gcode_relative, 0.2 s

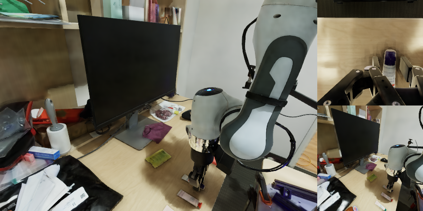R 316 -19 16, -11 0 -99, 2 100 0, 37. Camera 248 398 507, 47 -76 -45, -82 -56 8

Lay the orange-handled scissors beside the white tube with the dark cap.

G91 G1 X2.3 Y-7.1 Z24.7 A0.0 B0.0 C-0.9 S37.0
